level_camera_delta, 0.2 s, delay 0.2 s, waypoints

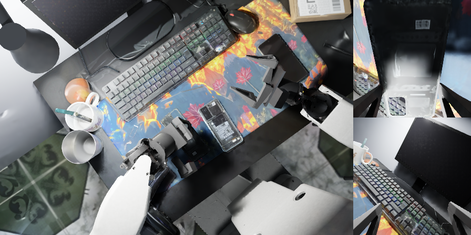R 171 736 168, -94 -6 34, 32 -51 80, 89. L 8 814 18, 41 84 35, -67 54 -52, 73. Camera 904, 0 100 7, 100 0 0

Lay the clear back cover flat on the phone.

R496499472527476503499 L495480491515499483494
